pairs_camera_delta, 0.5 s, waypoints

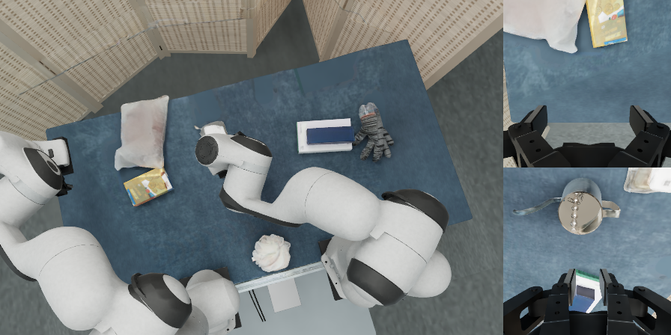R 10 -47 1188, 36 -2 93, -44 -89 15, 26. L -524 12 1059, 0 16 99, 26 95 -15, 85. Camera 1352, 0 -16 -99

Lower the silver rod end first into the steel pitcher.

R: position x=+21 y=-1 z=-22 rotation rx=-5.7 ry=-11.9 rz=+2.7 grip=+1 | L: position x=+1 y=+1 z=+0
